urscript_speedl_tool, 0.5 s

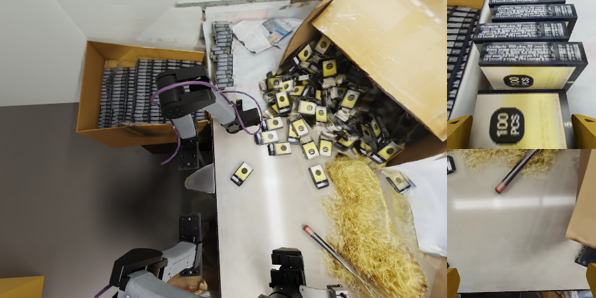R 158 521 -169, 46 89 3, 6 1 -100, 93. L 11 814 416, -13 57 81, 99 2 14, 68. Camera 837, 0 97 25, 100 0 0

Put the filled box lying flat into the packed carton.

speedl(in_tool([0.000, 0.000, 0.000, 0.00, 0.00, 0.00]), a=5) # right
rq_move(0) # right
speedl(in_tool([0.057, -0.113, -0.019, -0.04, -0.77, -0.01]), a=5) # left
rq_move(84) # left
